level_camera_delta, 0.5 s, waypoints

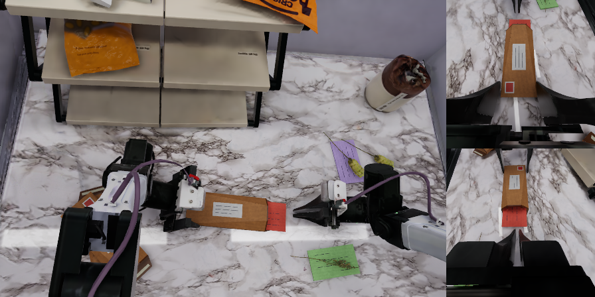R 303 825 166, -92 38 7, 8 0 100, 6. L 66 840 173, 91 40 -6, -7 0 -100, 80. Camera 858, 14 92 35, 99 -15 0

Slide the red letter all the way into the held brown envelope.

R498516493501498504494 L500500506502500502487
